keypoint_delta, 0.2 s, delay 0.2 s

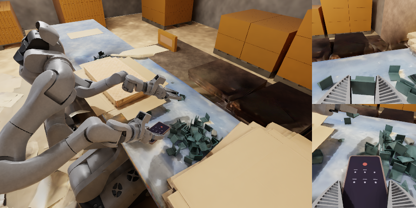R -6 705 627, 44 67 60, 81 0 -59, 87. L 142 692 933, 86 45 26, 29 -1 -96, 45. Camera 839, 0 63 77, 100 0 0

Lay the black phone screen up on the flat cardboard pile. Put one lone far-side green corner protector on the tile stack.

R554498458504500491480499522 L446491533500492503511490484
